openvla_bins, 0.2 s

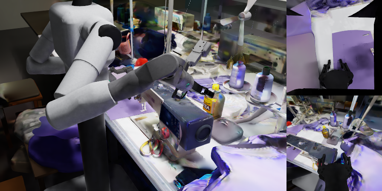R 198 -13 955, 50 22 84, 78 31 -54, 72. L -90 2 1624, 58 58 57, 35 45 -82, 39. Camera 795, 0 -88 -48

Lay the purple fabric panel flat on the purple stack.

128 128 128 128 128 128 255 129 126 127 128 128 128 135
